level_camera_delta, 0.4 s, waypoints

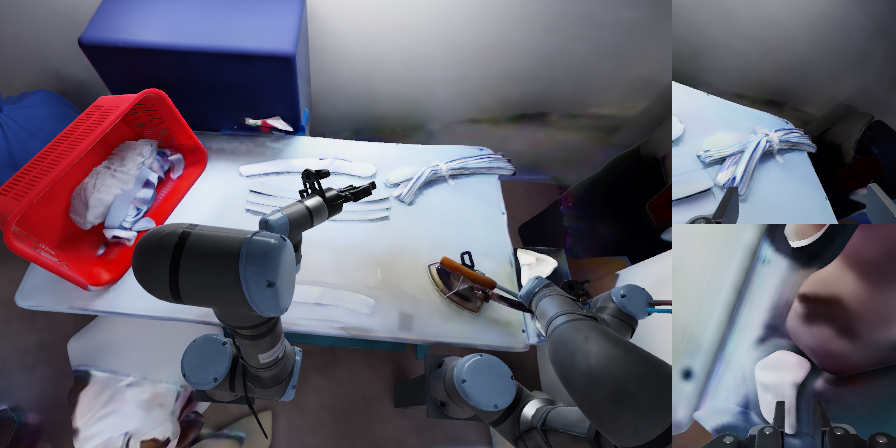R 655 1059 219, 0 100 1, 94 0 35, 22. L 94 832 560, 74 31 60, 60 -71 -37, 87. Camera 1072, 2 88 47, 100 -2 0

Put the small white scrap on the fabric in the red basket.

R500486500500500499478 L500500500500500500500
